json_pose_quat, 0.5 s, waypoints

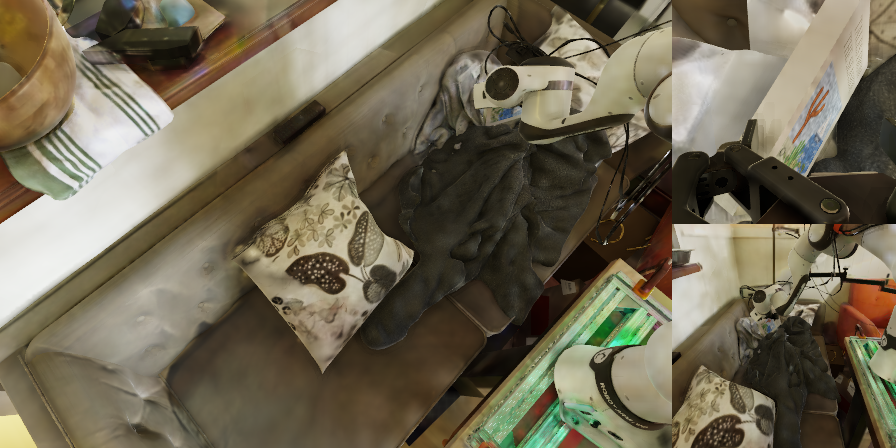R 558 -544 240, 6 -72 -69, -100 -5 -4, 87. Camera 322 371 1122, 29 -26 -92, -66 -75 0
{"arm": {"position": [0.558, -0.544, 0.240], "rotation": [0.258, 0.663, -0.638, 0.296], "gripper": 0.087}}

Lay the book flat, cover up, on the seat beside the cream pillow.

{"arm": {"position": [0.518, -0.519, 0.233], "rotation": [0.251, 0.671, -0.637, 0.283]}}
